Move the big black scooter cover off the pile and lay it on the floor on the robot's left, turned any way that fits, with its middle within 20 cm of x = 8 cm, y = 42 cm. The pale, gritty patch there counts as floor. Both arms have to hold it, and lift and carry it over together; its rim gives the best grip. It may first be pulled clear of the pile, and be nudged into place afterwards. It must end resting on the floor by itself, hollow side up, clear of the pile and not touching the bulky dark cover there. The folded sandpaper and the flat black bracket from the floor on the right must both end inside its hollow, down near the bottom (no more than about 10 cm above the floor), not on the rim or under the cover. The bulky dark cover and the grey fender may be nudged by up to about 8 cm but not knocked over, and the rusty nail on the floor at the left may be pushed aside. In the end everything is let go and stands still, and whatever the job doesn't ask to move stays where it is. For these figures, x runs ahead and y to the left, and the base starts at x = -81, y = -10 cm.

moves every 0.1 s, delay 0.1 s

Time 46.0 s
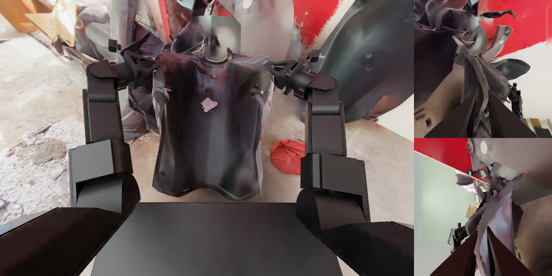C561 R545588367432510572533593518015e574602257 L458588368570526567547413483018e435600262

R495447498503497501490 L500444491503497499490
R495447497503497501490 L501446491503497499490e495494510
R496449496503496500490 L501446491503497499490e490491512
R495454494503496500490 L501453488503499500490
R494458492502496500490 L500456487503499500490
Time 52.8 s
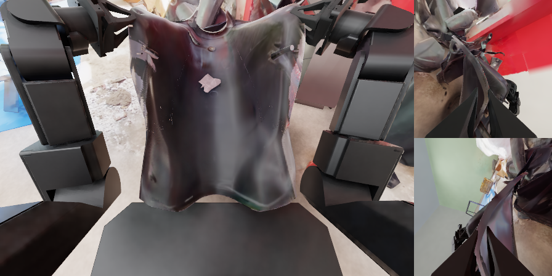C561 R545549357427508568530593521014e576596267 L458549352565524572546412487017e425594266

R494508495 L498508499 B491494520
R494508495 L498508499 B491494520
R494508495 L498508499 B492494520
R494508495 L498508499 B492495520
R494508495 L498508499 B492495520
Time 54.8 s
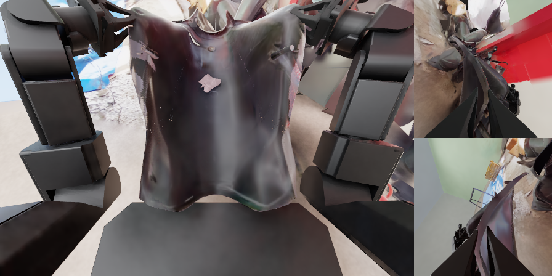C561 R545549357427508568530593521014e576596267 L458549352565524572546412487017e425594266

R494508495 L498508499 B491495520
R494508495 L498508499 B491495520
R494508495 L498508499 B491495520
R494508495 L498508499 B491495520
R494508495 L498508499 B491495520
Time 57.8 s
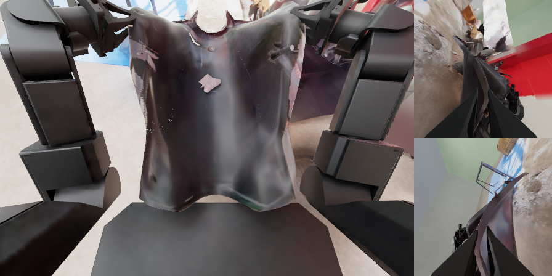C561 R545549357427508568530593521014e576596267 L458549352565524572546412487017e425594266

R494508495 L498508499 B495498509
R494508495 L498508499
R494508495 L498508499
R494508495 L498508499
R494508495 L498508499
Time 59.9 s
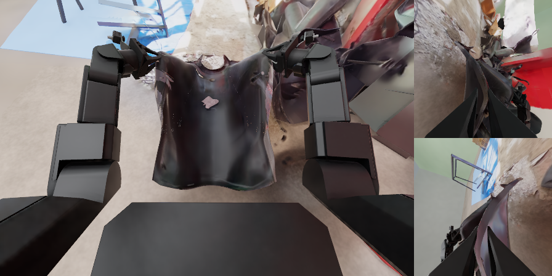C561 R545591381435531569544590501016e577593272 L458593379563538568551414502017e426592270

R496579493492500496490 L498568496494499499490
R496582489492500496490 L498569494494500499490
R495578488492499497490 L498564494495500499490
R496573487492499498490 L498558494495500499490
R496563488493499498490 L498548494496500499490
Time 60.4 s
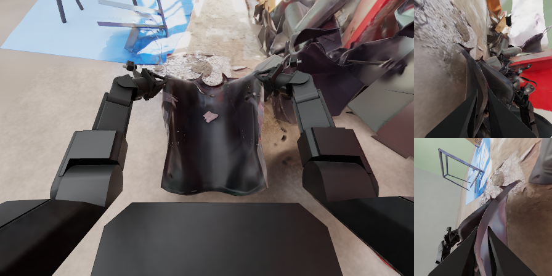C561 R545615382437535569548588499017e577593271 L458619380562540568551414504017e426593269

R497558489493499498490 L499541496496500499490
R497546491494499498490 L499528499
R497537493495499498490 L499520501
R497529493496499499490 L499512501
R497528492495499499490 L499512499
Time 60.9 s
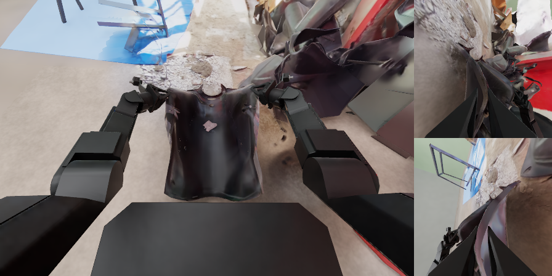C561 R545629382437536569549587498017e577591273 L457633378562540567550414505017e427591272

R497526490494499499490 L500510497
R496525489494499498490 L500510496
R496524488494499498534 L500510496498500499534
R496524488495499498534 L500509496498500499534
R494521489496499500528 L500509496498500499528
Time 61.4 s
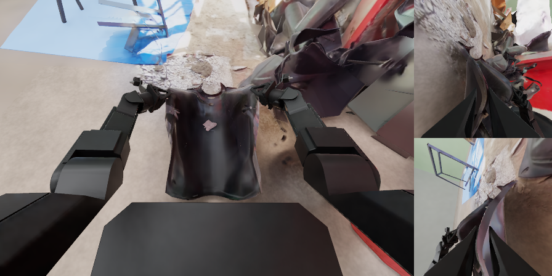C561 R545631382438538568550586497032e578590275 L458634379563540567550414505031e427590273

R497518491496501501508 L495508496498499500508
R498515492496501501500 L489511495497498500500
R498512493497500501500 L490510495
R498511493 L492507497
R499511494 L493506497
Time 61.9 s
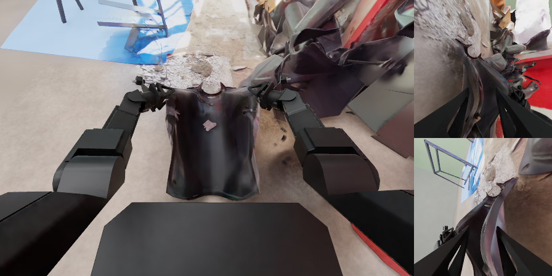C561 R544633381437539567550586497049e577590275 L460633379564539566550413504049e428590274

R502507496 L494506497
R505501500 L496505498
R505500501 L498503499
R505500501 L498502499
R505500501
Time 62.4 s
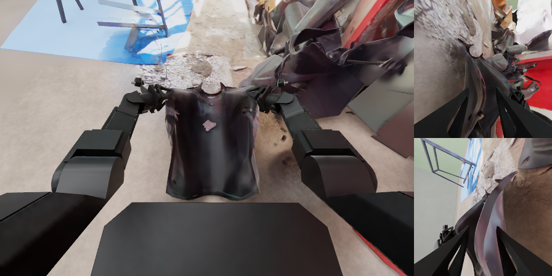C561 R542635380437540566550587495049e576591274 L459634379563540566550413505049e427590273

R503500501
hold
hold
hold
R505499499500500500536 L496499499500500500536
R510498497500500500536 L491499497500500500536
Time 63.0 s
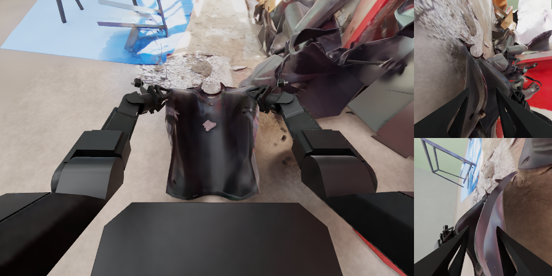C561 R543635380436540566550587495055e577591274 L458635378563541566550414506055e426591272

R523496492501500500523 L478496494501500500524
R537493489501501499505 L469494490501500500506
R548481479501500494500 L465481480
R548469470501498490500 L469469470
R539456463504495485500 L483455464505500501500
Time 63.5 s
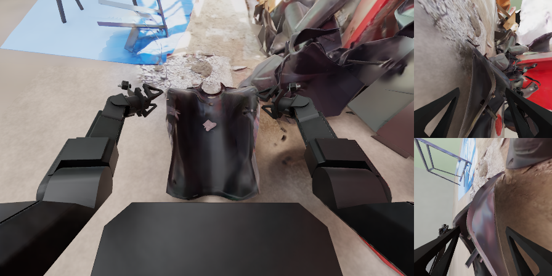C561 R556635371437546562553585491084e584594266 L446633371563543565550414509084e421593265

R532450461505494482500 L492446465505500501500
R529454456504491478516 L499438465507502500500
R528462450503489475516 L498437465507502500500
R528477446501489472510 L497449469505501501500
R524486444500488471500 L499458474505501501500
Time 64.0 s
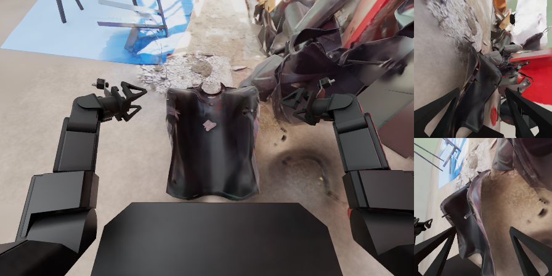C561 R574622348449568554578562496098e600595244 L440613353563543565550414509084e415600244

R521491443499487472500 L501470483504501500500
R522492443498487471500 L501480489e502503492
R523492444498487471500 L501490495e503503497
R520491444498487472500 L502495499
R516493451498489477500 L504499499
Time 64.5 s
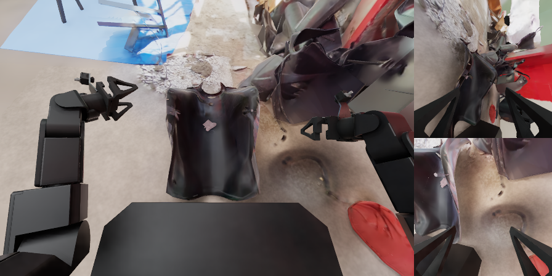C561 R589621320481589542598516510099e617586225 L438602346563541566550414506084e413600238

R510493460499490482500 L504500499
R505494474500493488500e520475487 L504500500
R501495483500494492500e517478494 L502501500
R499496492500495495500
R495497497
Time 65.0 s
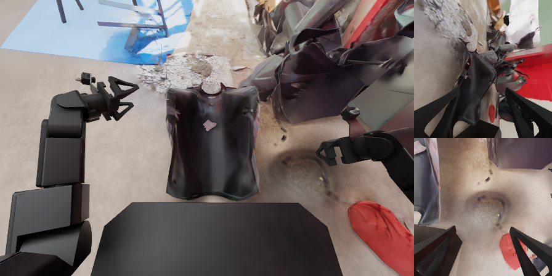C561 R596620306500593537598492520099e627574216 L439602346563540566549413506084e414601238

R495498498
R495498499
R496498499
R496498499
R497499499
hold
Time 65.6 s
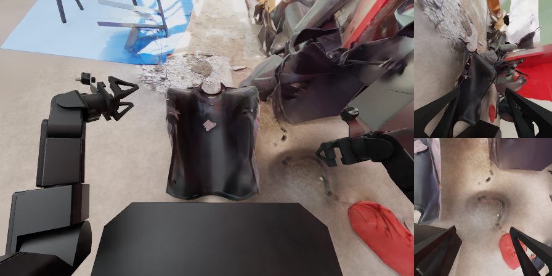C561 R595619305500593538597492521099e628574215 L439602346563540566550413506084e414601238

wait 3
B498495499
B497490499
B496485498
B495482498
B495480498
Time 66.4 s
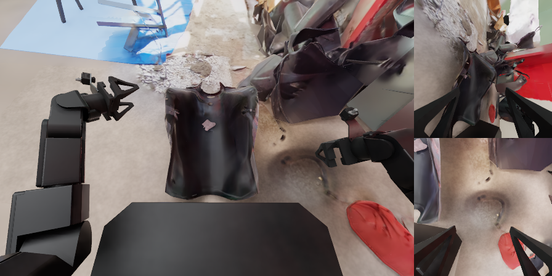C561 R595619305500593538597491522099e628574215 L439602346563540566550413506084e414601238

B495480498
B495480498
B495480497
B495480497
B495480497
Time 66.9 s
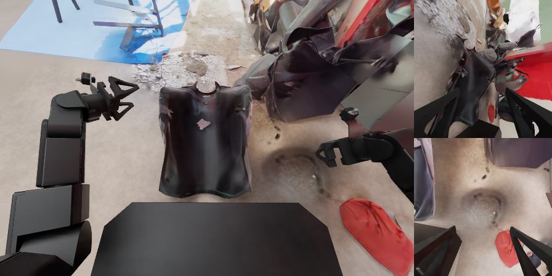C561 R595619305500593538597491522099e628574215 L439602346563540566550413506084e414601238

B495480498
B495480498
B495480498
B495481498
B495481498
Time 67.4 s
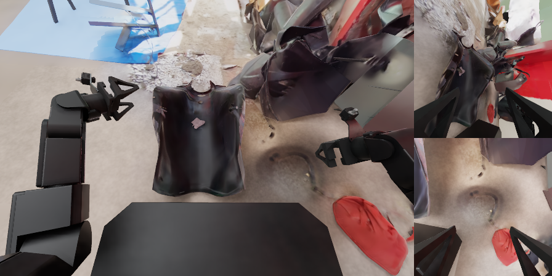C561 R595619305500593538597491522099e628574215 L439602346563540566550413506084e414601238

B495481497
B495480497
B495480498
B495480498
B495480497
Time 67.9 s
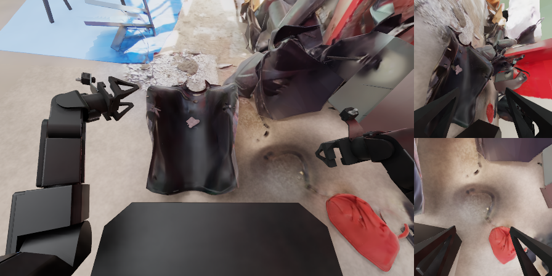C561 R595619305500593538597491522099e628574215 L439602346563540566550413506084e414601238

B495480497
B495480498
B495480498
B495480498
B495480497
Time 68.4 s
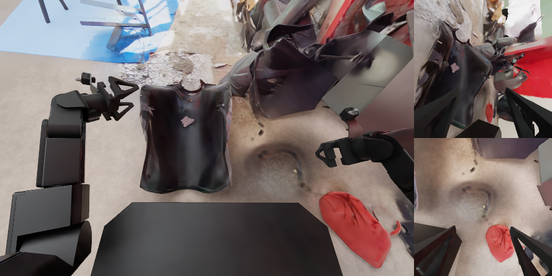C561 R595619305500593538597491522099e628574215 L439602346563540566550413506084e414601238

B495481497
B495481497
B495481498
B495480498
B495480498
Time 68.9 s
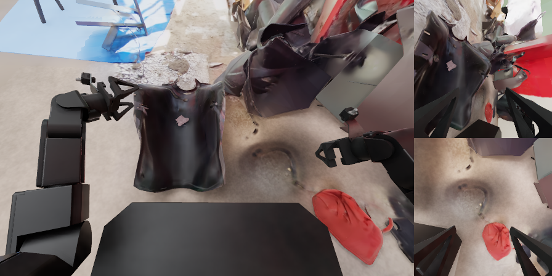C561 R595619305500593538597491522099e628574215 L439602346563540566550413506084e414601238

B495480498
B495480497
B495480497
B495480498
B495480498
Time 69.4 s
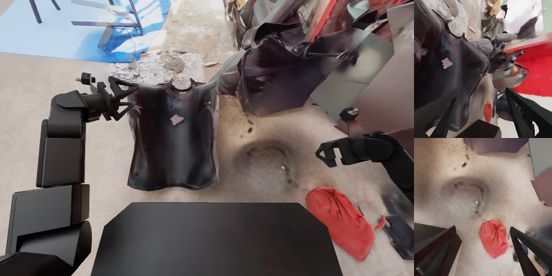C561 R595619305500593538597491522099e628574215 L439602346563540566550413506084e414601238

B495480498
B496481497
B496481497
B496481497
B495480498
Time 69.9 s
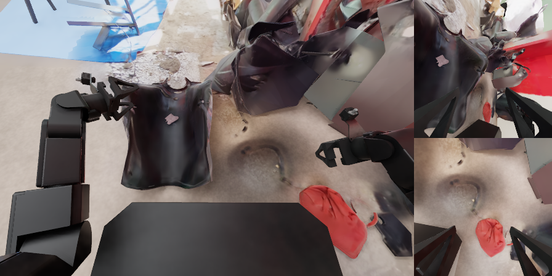C561 R595619305500593538597491522099e628574215 L439602346563540566550413506084e414601238

B495480498
B495480498
B495480498
B495480497
B495480497
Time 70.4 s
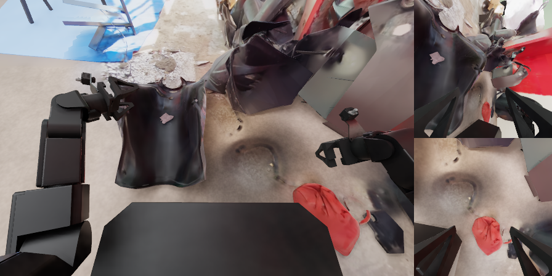C561 R595619305500593538597491522099e628574215 L439602346563540566550413506084e414601238

B495480497
B495480498
B495481498
B495481498
B495481498
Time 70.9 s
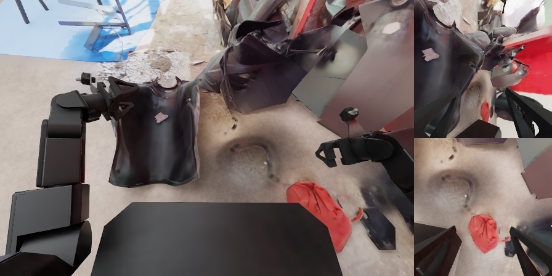C561 R595619305500593538597491522099e628574215 L439602346563540566550413506084e414601238

B495480497
B495480497
B495480497
B495480498
B495480498
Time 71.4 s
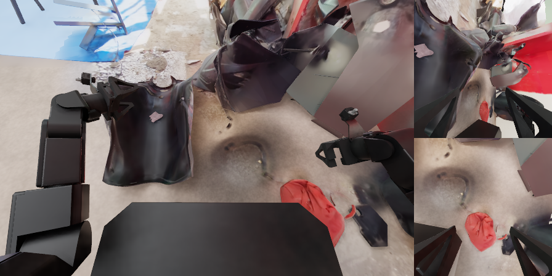C561 R595619305500593538597491522099e628574215 L439602346563540566550413506084e414601238

B495480498
B495480497
B495480497
B495481498
B495481498
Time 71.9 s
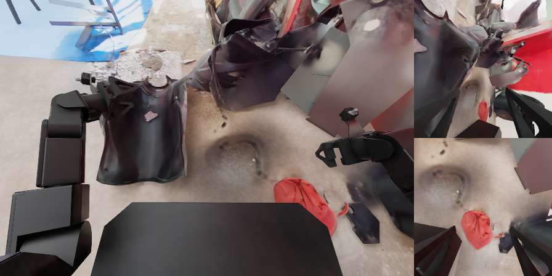C561 R595619305500593538597491522099e628574216 L439602346563540566550413506084e414601238

B497485498
B498490499
B499494499
hold
hold
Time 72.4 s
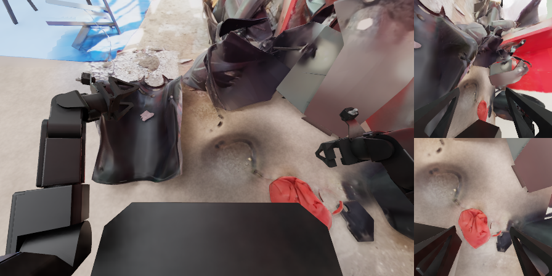C561 R595619305500593538597491522099e628574215 L439602346563540566550413506084e414601238

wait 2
R503503498
R505506497499500500500
R514514491496501500500
R522518490495501500500
R534528483492501499500e512482492
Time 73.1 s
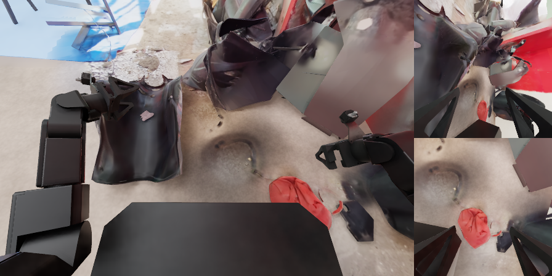C561 R596621303499593537597492523099e629572214 L439602346563540566550413506084e414601238

R540533481491502499500e512481493
R548539476489502498500
R549543474489502499500
R552545473488503499500
R553544472488503499500
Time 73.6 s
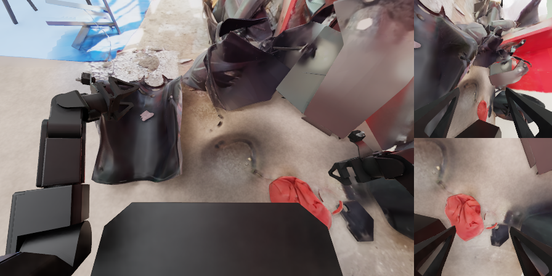C561 R613637294498597524597495525099e633565212 L439602346563540566550413506084e414601238

R552545472488503499500
R552544472488503499500
R549545477490503499500
R548544484492503498500
R533549490494503498500
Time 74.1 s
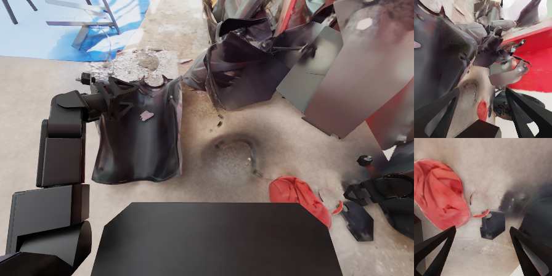C561 R635658281499600506596500527099e634564216 L439602346563540566550413506084e414601238

R518554494496504500500
R501549498497503502500
R501540499498503501500
R503524502
R503515503
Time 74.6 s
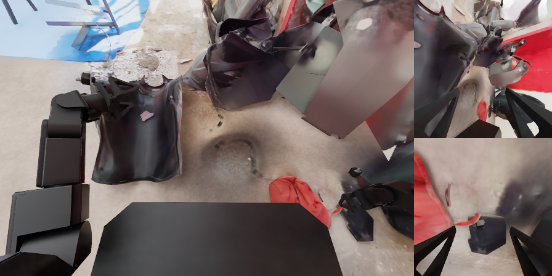C561 R642679278500600502597500525099e628573227 L439602346563540566550413506084e414601238

R499507505
R496503507
R496501508
R496501508
R496501507
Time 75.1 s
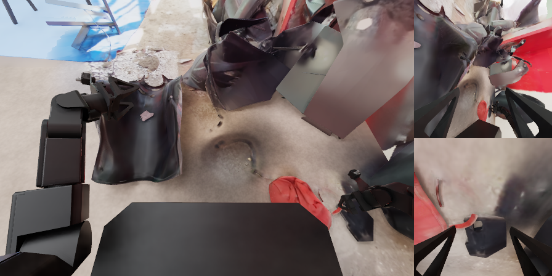C561 R643681277500600501597500524099e627575229 L439602346563540566550413506084e414601238

R497501506
R498501502
R500500502
R500500501
hold
R500507503
R501514505500501500500
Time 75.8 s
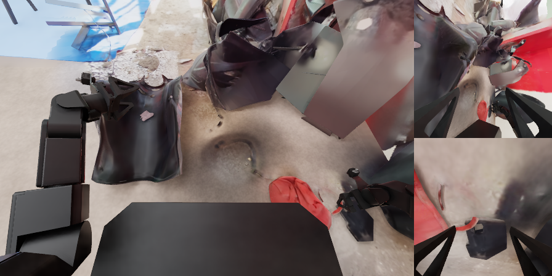C561 R643682279500600502597500524099e626576231 L439602346563540566550413506084e414601238

R500515503
R501513498
R503510494
R504508495
R502505495
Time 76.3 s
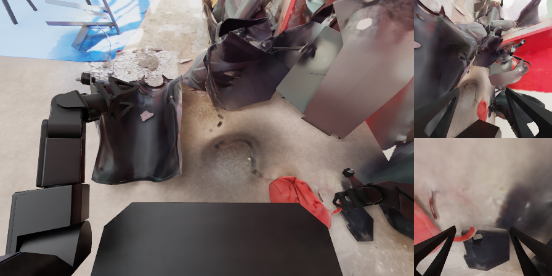C561 R642687280499600502597500523099e623578237 L439602346563540566550413506084e414601238

R502503494
R503502492
R503502489
R505502487
R506503485
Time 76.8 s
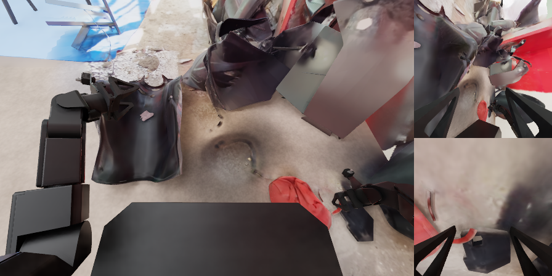C561 R642688280499600503597500523099e622578238 L439602346563540566550413506084e414601238

R505505485
R505506485
R505505485
R505502490
R504501492
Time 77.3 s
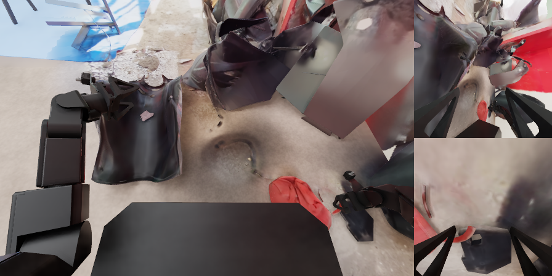C561 R643689278499600503597500523099e622578237 L439602346563540566550413506084e414601238

R504501493
R503501492
R502502493
R501502494
R500502495
R501501496
R500501498
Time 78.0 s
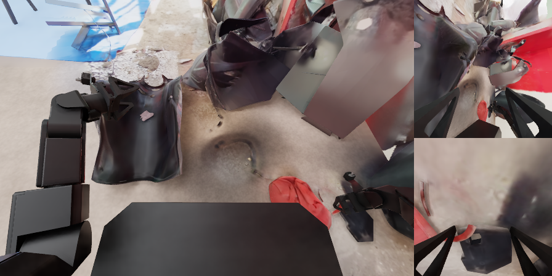C561 R643689277499600502597500523099e622579237 L439602346563540566550413506084e414601238

hold
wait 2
R498499503
R497498505
R497497507
R497495509
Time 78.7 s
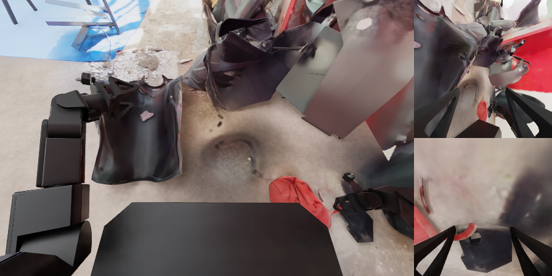C561 R643689276499600500597501524099e622579237 L439602346563540566550413506084e414601238

R499495508
R500496506
R503498500
R504499498
R504499497
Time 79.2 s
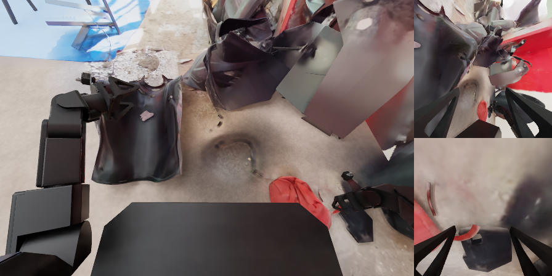C561 R642688277499600500597501524099e623579236 L439602346563540566550413506084e414601238

R504499496
R506499494
R506499495
R506500498
R506501499
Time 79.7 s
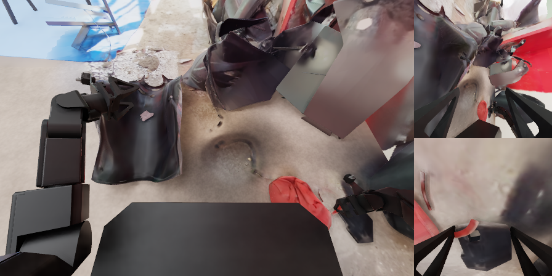C561 R643689275499600501597501524099e623578235 L439602346563540566550413506084e414601238

R504501499500501499476
R503501501500501499476
R501496504501500500479
R502493503501500500479
R502484502501500500479
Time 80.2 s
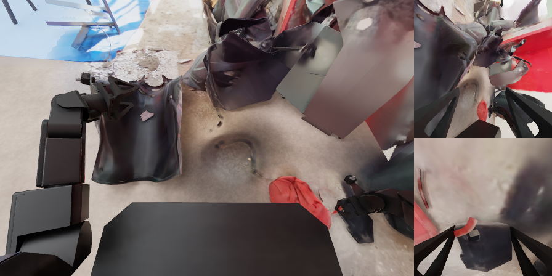C561 R643689274499600501597501524097e624578234 L439602346563540566550413506084e414601238

R503475504
R504463506
R501456509
R496446513503498500490
R491440515504498500490
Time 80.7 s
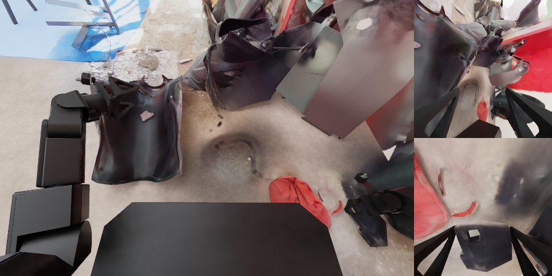C561 R644675272499600498598501521097e630571223 L439602346563540566550413506084e414601238

R474443527507496500490
R461450534508494501490
R443466542510494503490
R440477542509494503490
R436484542509495503490
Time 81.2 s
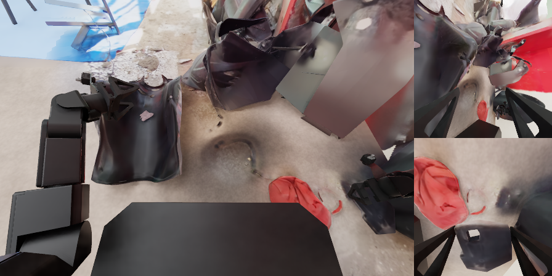C561 R632654282501600505597498525097e634563215 L439602346563540566550413506084e414601238

R436484548510496503490e481533510
R435481551511495504490e480533515
R436481549511496504490
R439480547510495503490
R438480547510495503490
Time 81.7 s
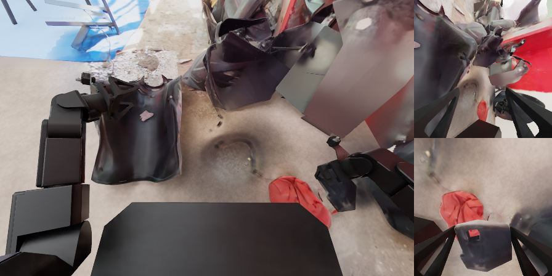C561 R605649299498599516595497530097e626576220 L439602346563540566550413506084e414601238

R438481547510496503490
R437481545509496503490
R437480545509495503490
R438479545510495503490
R440479545509496503490
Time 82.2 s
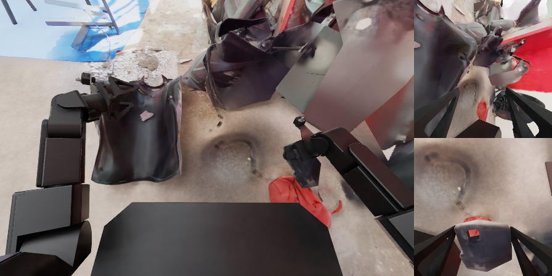C561 R578644317495596527593495535097e613588233 L439602346563540566550413506084e414601238

R439480543509496503490
R445482541508497502490
R451486536506497502490
R462489531505498501490
R468489528505499501490
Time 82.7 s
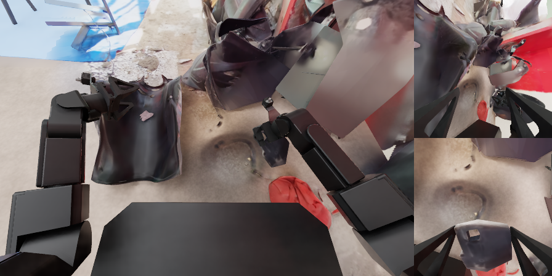C561 R552637334491592538591493540097e599595248 L439602346563540566550413506084e414601238

R476491523504499501490
R480492519503499501490
R490493513
R495494509e500496510
R499494508e502496508
